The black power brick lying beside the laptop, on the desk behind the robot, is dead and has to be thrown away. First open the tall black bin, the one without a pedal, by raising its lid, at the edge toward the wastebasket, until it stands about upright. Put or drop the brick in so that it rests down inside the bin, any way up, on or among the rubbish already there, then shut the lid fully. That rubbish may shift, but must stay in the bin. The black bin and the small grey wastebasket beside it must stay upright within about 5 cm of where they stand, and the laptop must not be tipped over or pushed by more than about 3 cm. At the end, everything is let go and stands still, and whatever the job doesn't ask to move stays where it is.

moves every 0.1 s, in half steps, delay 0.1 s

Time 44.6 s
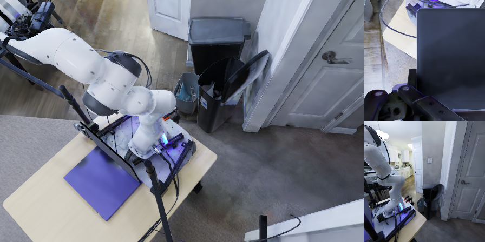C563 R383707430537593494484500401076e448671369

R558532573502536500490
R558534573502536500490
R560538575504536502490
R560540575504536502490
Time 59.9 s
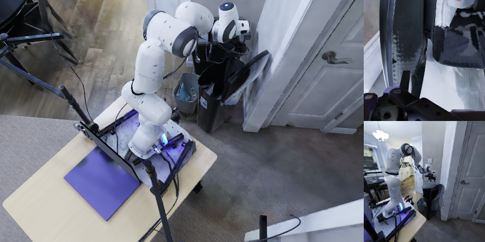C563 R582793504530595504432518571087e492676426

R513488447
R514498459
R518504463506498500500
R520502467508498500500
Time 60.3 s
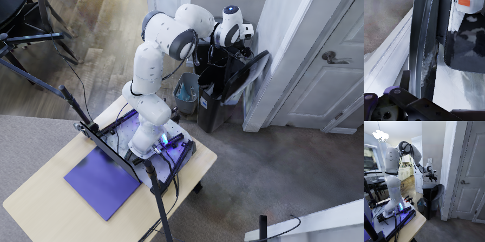C563 R586792495529596503431519570087e491674422

R517500475508498500500
R515500481508498500500
R513498487508498498500
R510498491508498498500
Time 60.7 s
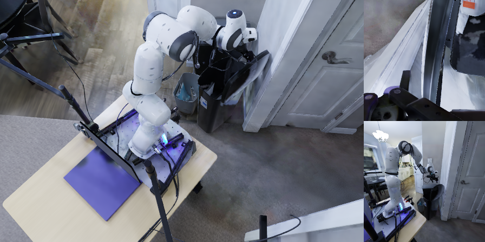C563 R589793490529596503431518570087e492674421

R508500492508498498500
R510500493506498500500
R510500493506498500500
R508500496506498498500
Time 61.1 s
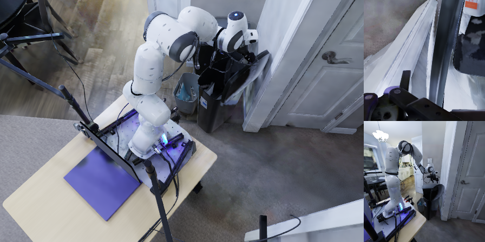C563 R590793488529596503431518570087e493674421

R506500500506500498500
R502500504508500498500
R502500506508498498500
R502500506508498498500
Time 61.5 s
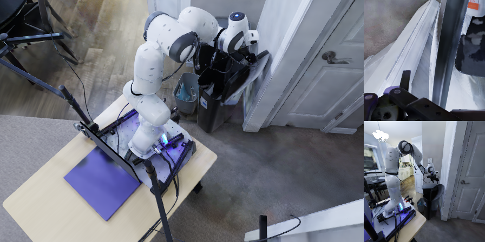C563 R591793487529596503431518570087e493674421

R502500506506498498500
R502498504
hold
hold
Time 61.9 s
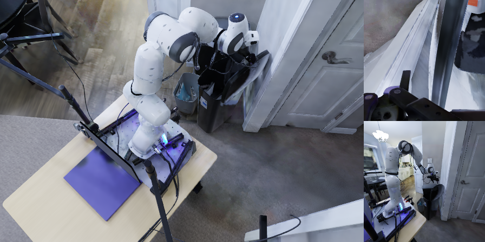C563 R591793488530595506431517570087e493674420

hold
R496498502
R496500502
hold
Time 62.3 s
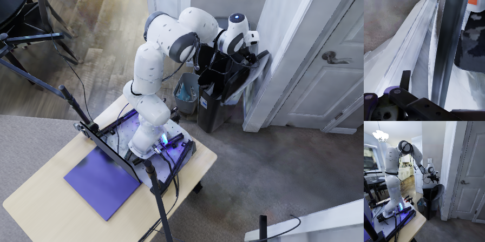C563 R592793488530595506431517570087e493674420

hold
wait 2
R510526498500502502500
R520554499
R526570499
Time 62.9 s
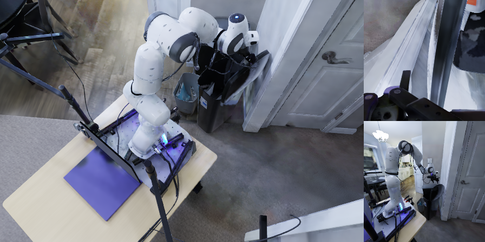C563 R591794488529595506431517570087e494674421

R532586506
R536592510
R520580531498498496489
R504566550494496494489
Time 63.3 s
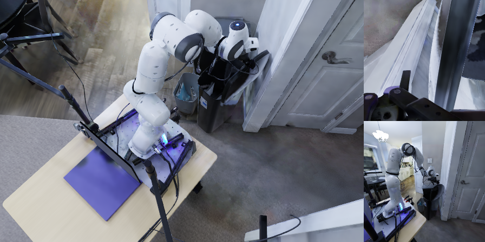C563 R593805487528596507431516570086e498678424

R483548569491492490474
R466534580489492485483
R458524584487492483484
R456526580485492481490
